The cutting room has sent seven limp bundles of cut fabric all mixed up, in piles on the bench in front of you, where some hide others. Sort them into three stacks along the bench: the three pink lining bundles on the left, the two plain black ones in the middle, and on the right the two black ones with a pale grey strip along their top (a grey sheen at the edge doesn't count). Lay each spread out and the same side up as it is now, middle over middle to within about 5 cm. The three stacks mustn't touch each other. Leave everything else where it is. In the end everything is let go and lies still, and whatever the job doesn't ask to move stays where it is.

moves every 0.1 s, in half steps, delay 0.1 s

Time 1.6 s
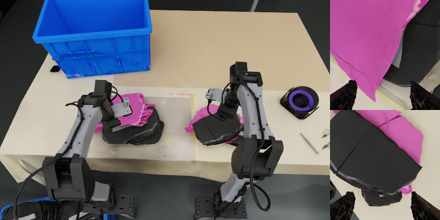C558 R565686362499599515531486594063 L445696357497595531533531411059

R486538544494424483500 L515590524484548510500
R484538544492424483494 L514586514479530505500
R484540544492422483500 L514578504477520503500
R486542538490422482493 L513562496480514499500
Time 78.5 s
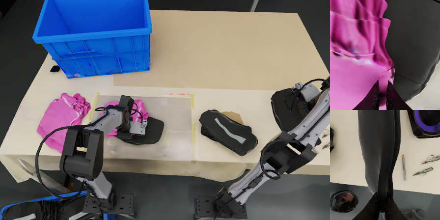C558 R640670348521596520594474522009 L457723354497599513499513401009

L509426491497506493493
L506448483497506493493
L507462481499504494493
L506468483499504494493
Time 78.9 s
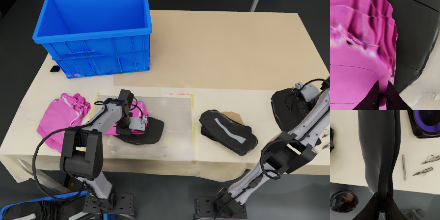C558 R640670348521596520594474522009 L457717354497599511498511401009

L506470487501504494492
L506470489503504494492
L505472491503504494493
L505474493503502494493
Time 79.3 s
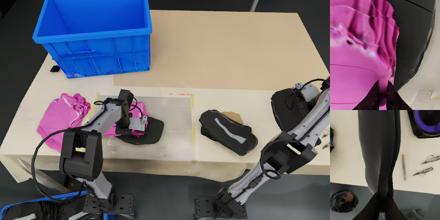C558 R640670348521596520594474522009 L457715353498599511497511401009

L505486495
L504494499
hold
hold
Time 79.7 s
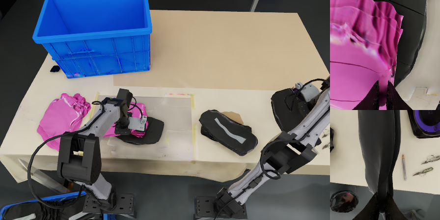C558 R640670348521596520594474522009 L458713352500599511497511401009

hold
hold
R484494502502498500492 L500466514490500501492
R465488503502494498492 L501434524478500501492
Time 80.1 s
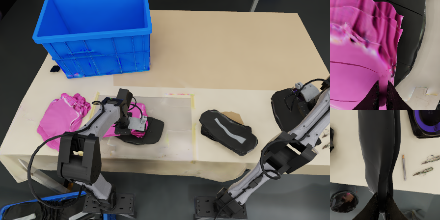C558 R640670348521596520594475522009 L458712353500599511497511401009

R441480502502490500492 L502398545476500501492
R420458507505486497492 L498394544473500502492
R397436512511480491492 L494402546484502502492
R380434509516478490492 L491410551494500501492
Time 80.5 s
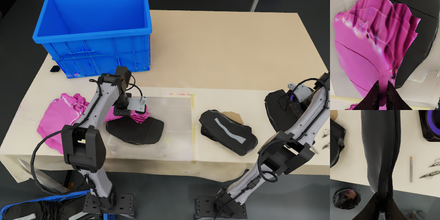C558 R630669349518596519593477530009 L460688368502599513497513401009

R360440506515476492492 L489422565510500501492
R355444510517474494492 L488428585524500501492
R350458515514474498492 L478426586534496501493
R348472515512476502492 L467418588544494500492
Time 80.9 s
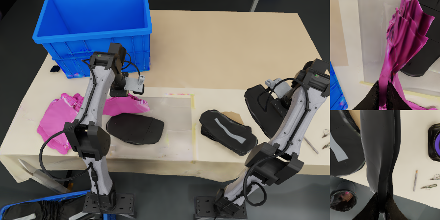C558 R606662350516595527585473545009 L459670381505596529497529404009

R347484513509476505492 L430422569540482500492
R347490511509478507492 L401424555535470499492
R350490507509478509492 L369450544531456498492
R348488507509478509492 L352474534527448496493
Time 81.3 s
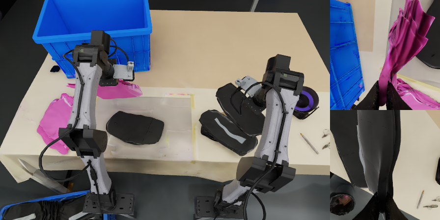C558 R579661352508595530575475561009 L445656386501588547509546412009

R352488507509480511492 L357502524517446494493
R353490508509482511492 L367494526519446495492
R370492504507486511492 L391480529521454497492
R384492504507488511492 L407482529519460497493
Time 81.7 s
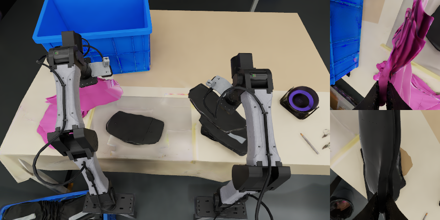C558 R557660353500595531566477572009 L425658385493589546530546416009

R406492507505492511492 L425482532518468499492
R419492513505494509492 L439496534512472498492
R437492517505496509492 L459512535506480499492
R449494517505498507492 L475518535504486499493
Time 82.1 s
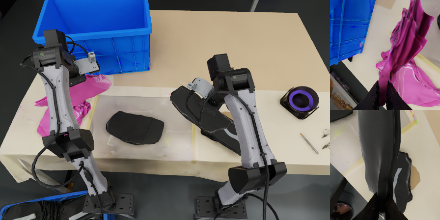C558 R541660352494595531559478578009 L415653385488586550542550424009

R469494516505502507492 L484520530502490500493
R482490516505504505492 L484516528504490501492
R488490516505504505492 L484516528504492501492
R490490517505504505492 L484516528504492501492
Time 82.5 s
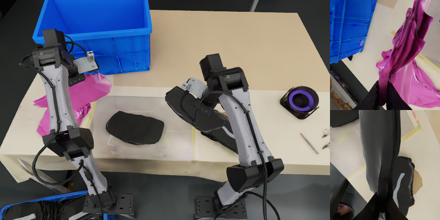C558 R538661353492595531558479579009 L414654386488586550543550425009

R490492513505504505492 L484514528504492503492
R490492513505504505492 L486512524504494503493
R490494511505502505492 L488506514
R493494509 L493500507
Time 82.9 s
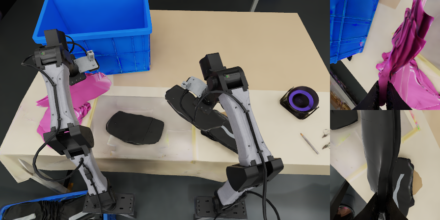C558 R537660354492594532560479578009 L413656389487585551546551427009

R495496507 L496498501
R495498503 L496496497
L499496496
L501498496
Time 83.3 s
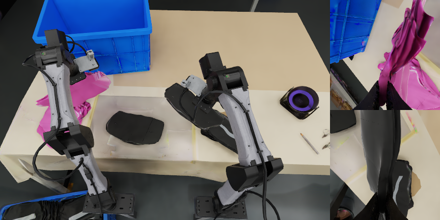C558 R537659355491594534560478577009 L412656390486585551546552428009

L501498496
L501496496
L501494496
L501494496
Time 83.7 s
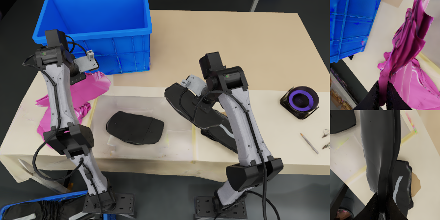C558 R536659355491594534560478577009 L412657390486585551546551428009

L501494496
L501494496
L503494496
L503494496
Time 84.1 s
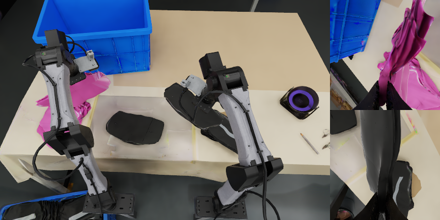C558 R536659355491594534560478577009 L412657390486585551546551428009

L503494496
L503494496
L503496496
L503494496
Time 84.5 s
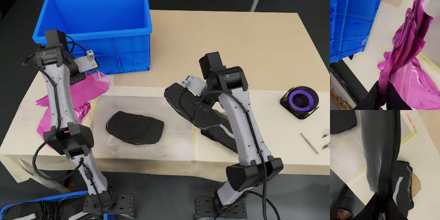C558 R536659355491594534560478577009 L412657390486585551546551428009

L503496496
L503496496
L503496496
L503496496
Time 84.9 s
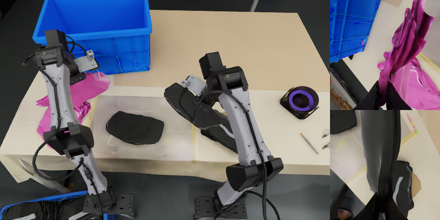C558 R536659355491594534560478577009 L412656389486585551546551428009

L503496496
hold
hold
hold
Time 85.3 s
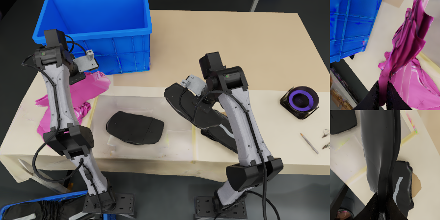C558 R536659355491594534560478577009 L412655389485584552546552428009

hold
hold
hold
hold
